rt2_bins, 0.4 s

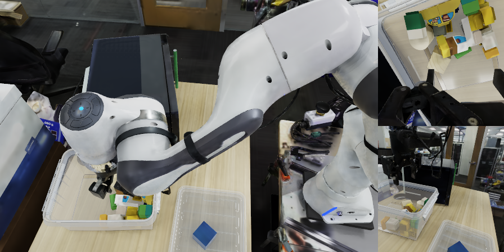R 650 150 218, 13 -13 -98, 16 98 -11, 77. Camera 396 413 849, 11 -59 -80, -98 -18 0

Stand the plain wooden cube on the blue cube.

0 153 114 96 126 122 90 35
